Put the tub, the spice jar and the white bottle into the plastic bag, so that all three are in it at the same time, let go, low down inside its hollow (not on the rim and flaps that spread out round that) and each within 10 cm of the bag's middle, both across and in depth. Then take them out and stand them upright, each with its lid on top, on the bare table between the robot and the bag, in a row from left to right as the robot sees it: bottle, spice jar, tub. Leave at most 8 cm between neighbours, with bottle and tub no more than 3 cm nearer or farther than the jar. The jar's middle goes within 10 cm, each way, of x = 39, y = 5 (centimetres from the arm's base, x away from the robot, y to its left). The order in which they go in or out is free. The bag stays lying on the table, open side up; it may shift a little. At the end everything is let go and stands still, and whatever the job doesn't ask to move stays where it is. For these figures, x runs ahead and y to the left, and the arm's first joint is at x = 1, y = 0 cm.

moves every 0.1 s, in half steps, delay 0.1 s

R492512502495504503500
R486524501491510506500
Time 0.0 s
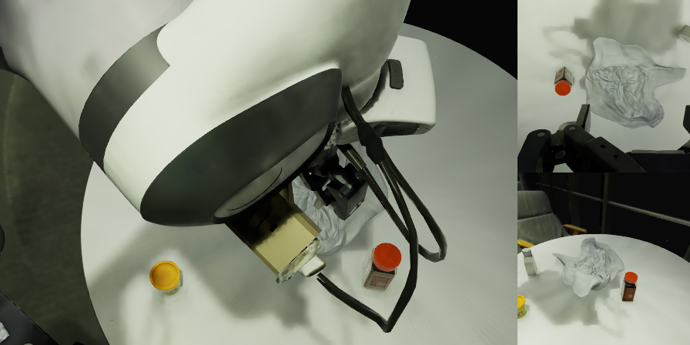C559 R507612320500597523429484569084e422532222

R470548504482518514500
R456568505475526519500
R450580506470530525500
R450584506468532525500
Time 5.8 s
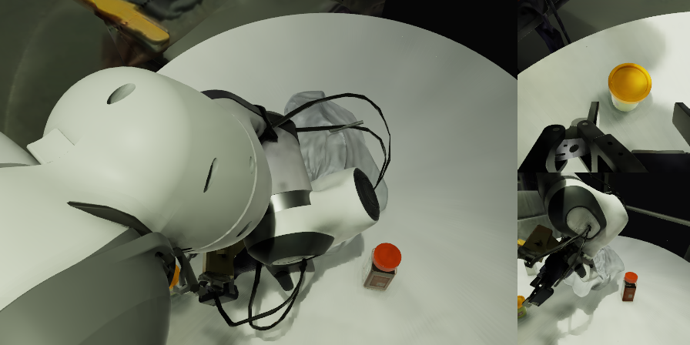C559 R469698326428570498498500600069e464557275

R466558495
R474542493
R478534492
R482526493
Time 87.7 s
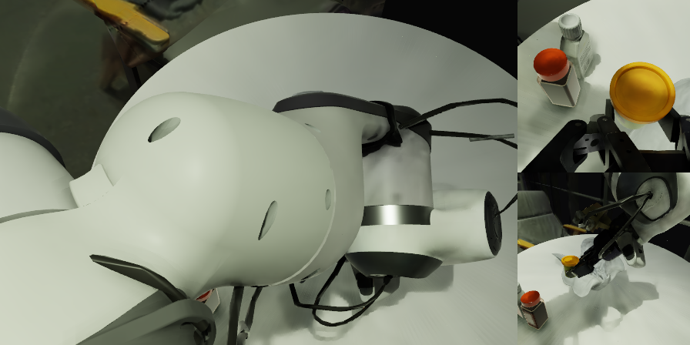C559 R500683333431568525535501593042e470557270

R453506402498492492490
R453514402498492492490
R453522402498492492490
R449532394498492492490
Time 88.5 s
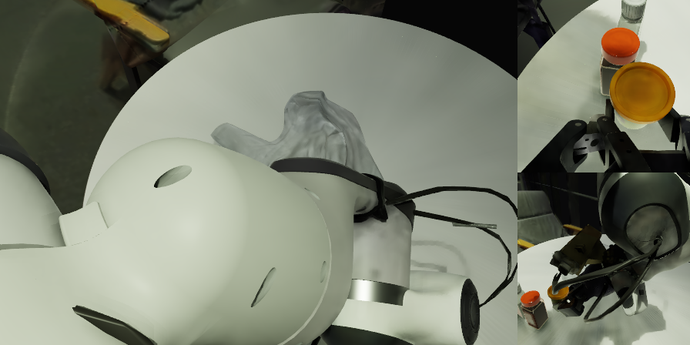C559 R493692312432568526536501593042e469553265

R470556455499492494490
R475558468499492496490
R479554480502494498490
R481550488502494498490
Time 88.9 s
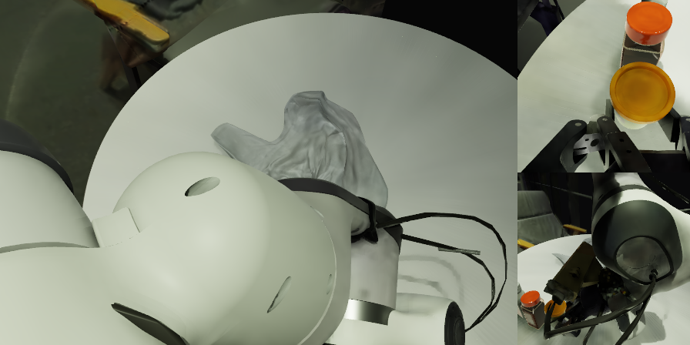C559 R492700307432570524535502594042e471556266

R484546493
R489534496
R492528500
R494524499505498497490
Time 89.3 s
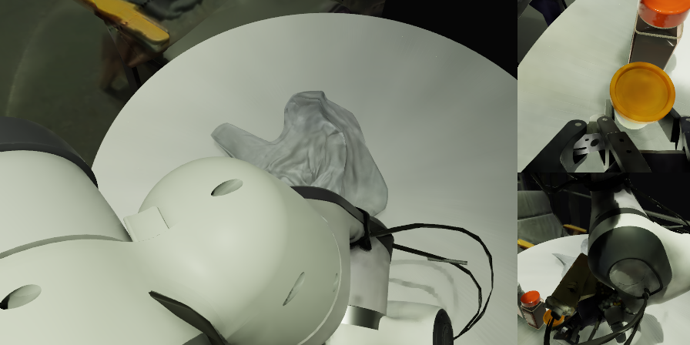C559 R490706305432570522534503594042e473559268

R492524500505498497490
R491524498
R491524498
R492524500
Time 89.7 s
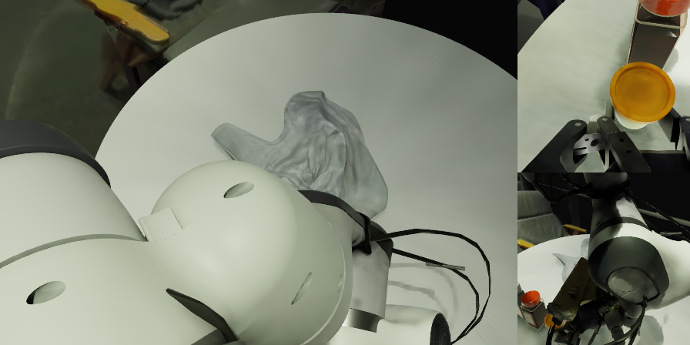C559 R491709305432570523534502594042e474561269

R490518500
R490512500
R489508498
R491506498
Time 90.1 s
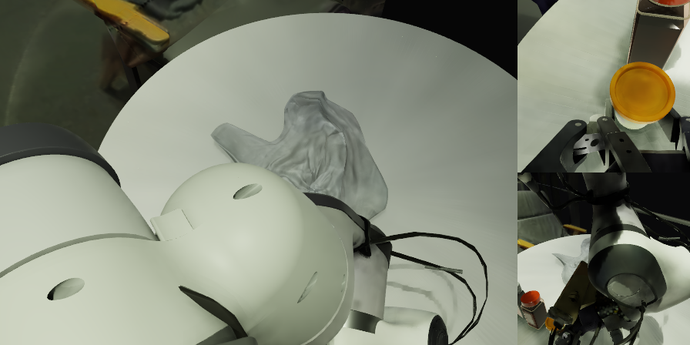C559 R491711306432570523534502594042e475562270

R491504498
R489504498
R489502496
R491500494
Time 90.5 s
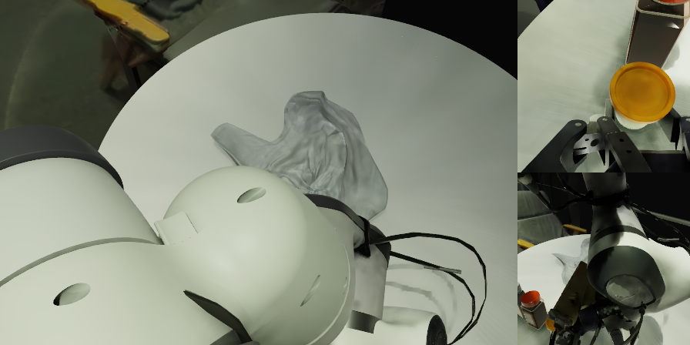C559 R491711306433570523533500594042e476563270

R491498494
R493498495
R493498495
R495498495
R495498495
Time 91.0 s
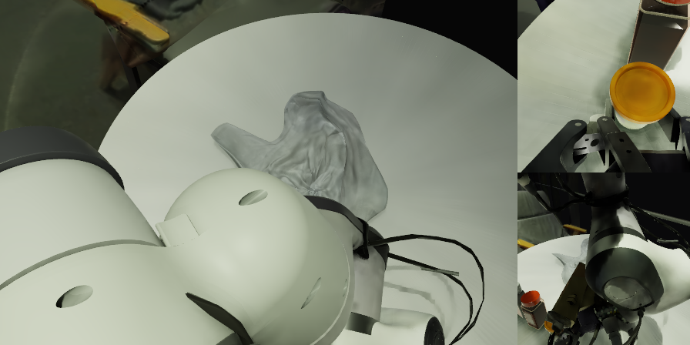C559 R490711306433570524533500594042e476563269

R497498496
hold
hold
hold
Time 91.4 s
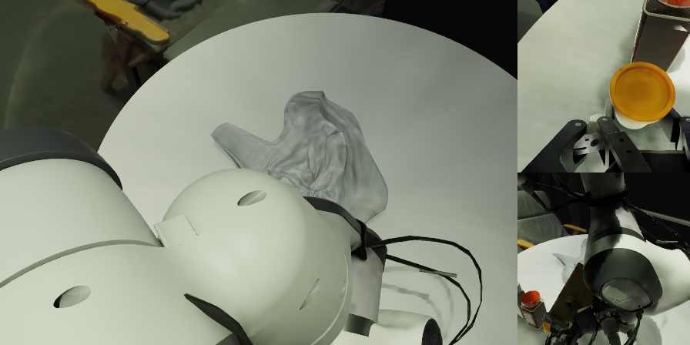C559 R489711305433570523533500594042e476562269

hold
hold
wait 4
R502498502500500500527
R502498502500500500527
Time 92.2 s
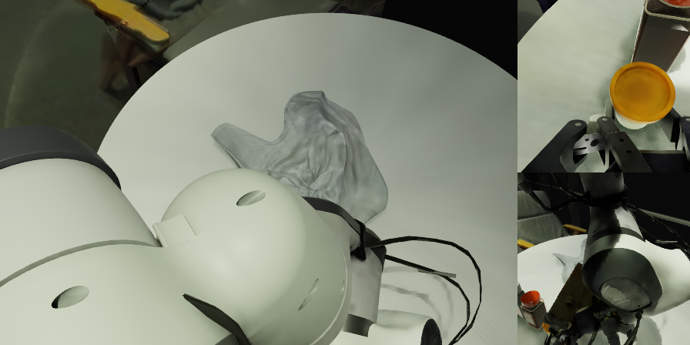C559 R489711305433570523533500594042e476562269

R502498502500500500527
R500498502500500500519
R500498502500500500507
hold
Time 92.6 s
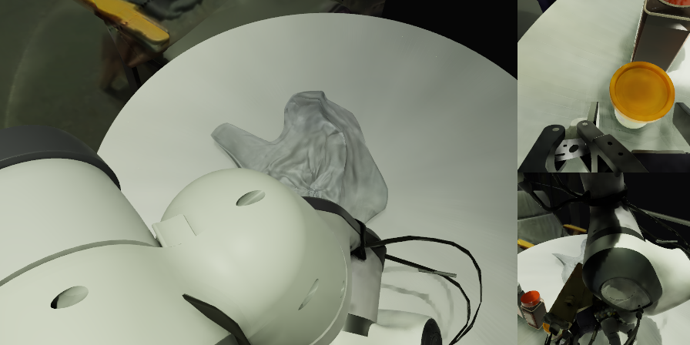C559 R489711305433570524533500594069e476562269

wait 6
R511482496
R523466491
R540428486
R553396479
R556372474
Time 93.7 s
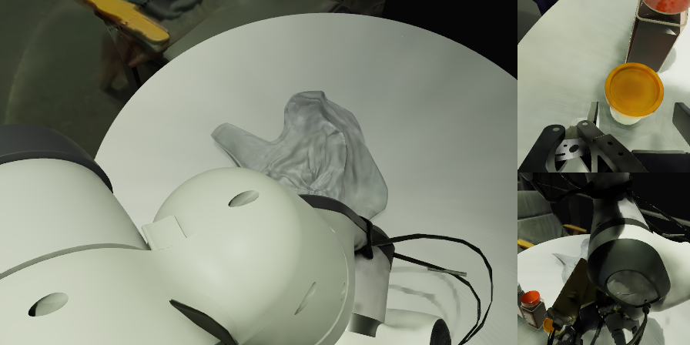C559 R492707305434570525534498594069e474559267

R553360472494498501500
R542374475492498502500
R534394477492498502500
R526428478492498502500
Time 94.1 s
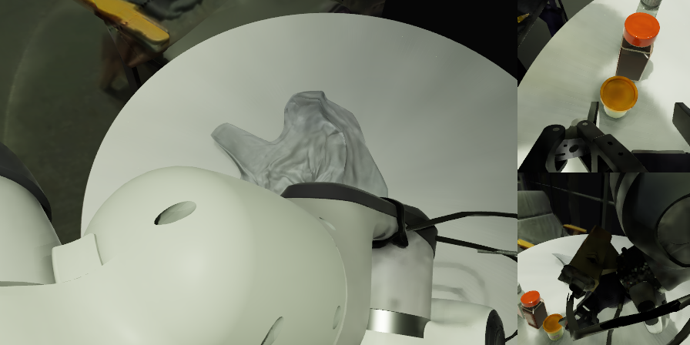C559 R499687304434570527534496594069e468551261

R520454477490496502500
R515480476490496502500
R514494479489496504500
R512500479489498504500
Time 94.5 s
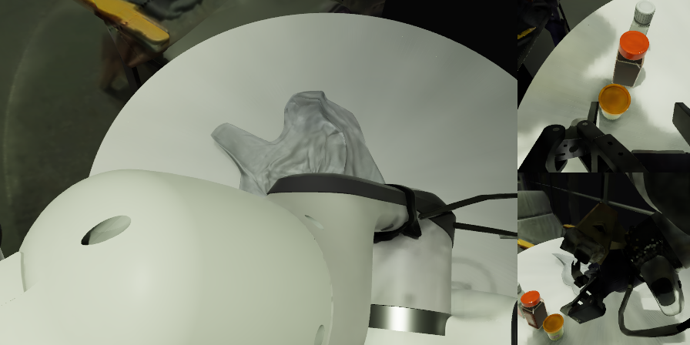C559 R500679304434570527534496594069e465547257

R514500481490498502500
R514502481490498502500
R514502481490498502500
R513500485492498502500
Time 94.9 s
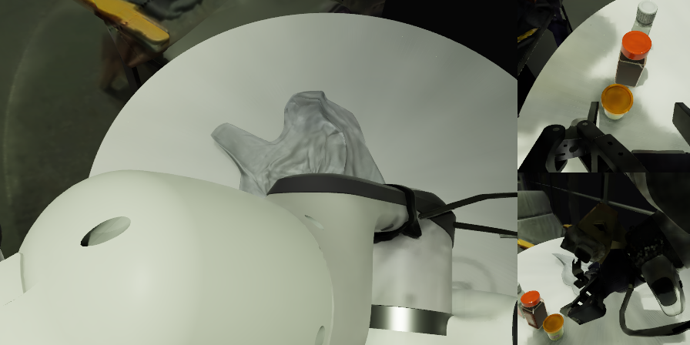C559 R501679302434570526533497594069e465547257

R511502492
R508506498
R502508502
R500508502
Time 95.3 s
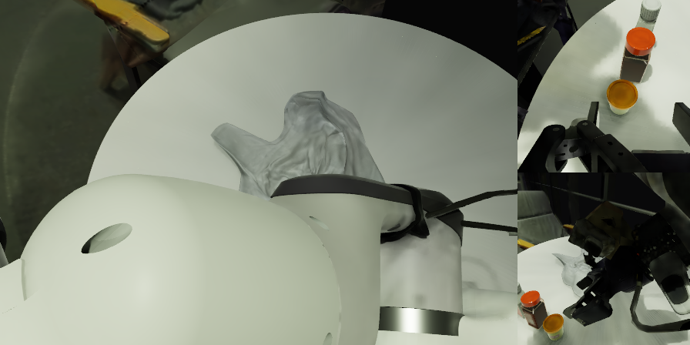C559 R502678301433571524533500594069e465547257

R498508502
R498504502
hold
hold
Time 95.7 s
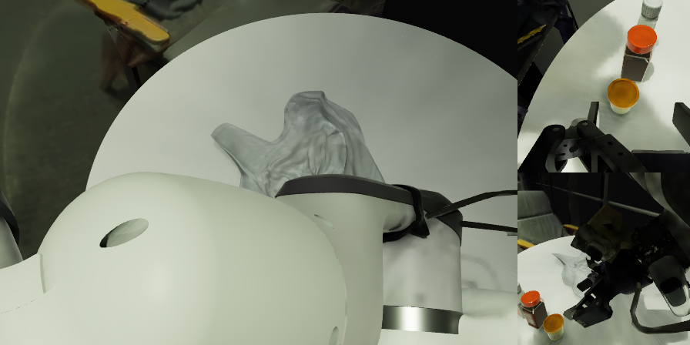C559 R502679301433570523533501595069e466548257

hold
hold
hold
hold
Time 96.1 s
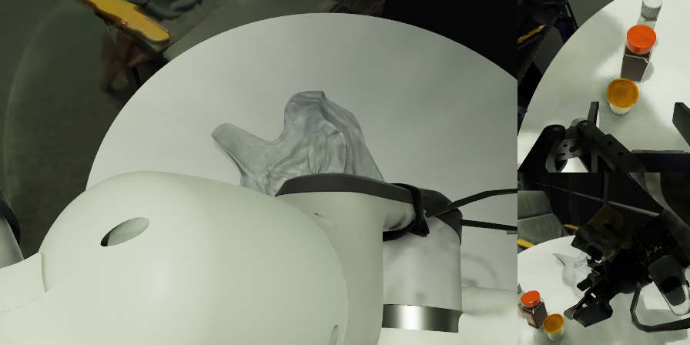C559 R502679301433570523533500595069e466548257

hold
hold
hold
hold
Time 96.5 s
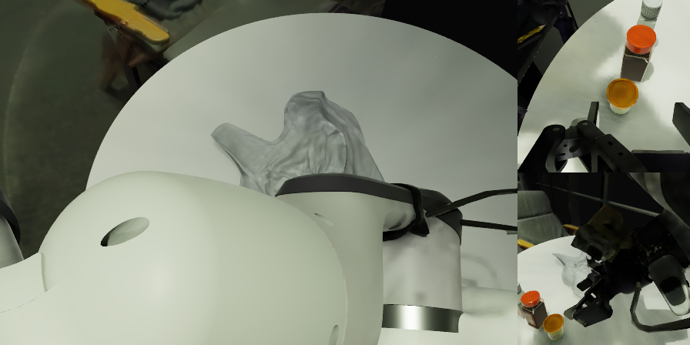C559 R502679301433570523533500595069e466548257

hold
hold
hold
hold
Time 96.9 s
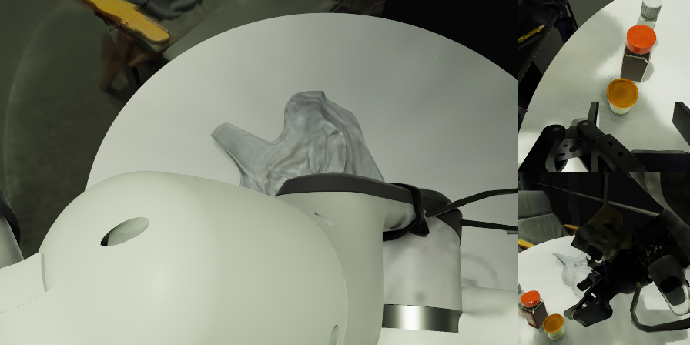C559 R502679301433570523533500595069e466548257

done
